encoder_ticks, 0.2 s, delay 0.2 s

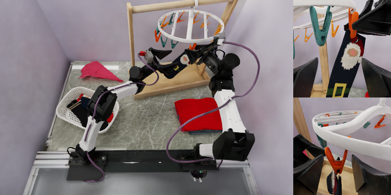R joints -5 76 71 20 -40 12, 414 -221 443, 79 58 19, 60 -80 -3, 52. L joints -39 129 96 74 27 -21, 421 -143 376, 24 -77 60, -95 -31 -1, 83. Camera -176 5 957, 52 -2 -85, 0 -100 2
1992,2916,2861,2275,1592,2181,52,1610,3514,3140,2891,2351,1814,83

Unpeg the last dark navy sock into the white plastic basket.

1995,2917,2866,2277,1602,2172,52,1647,3651,3321,2941,2519,1610,83
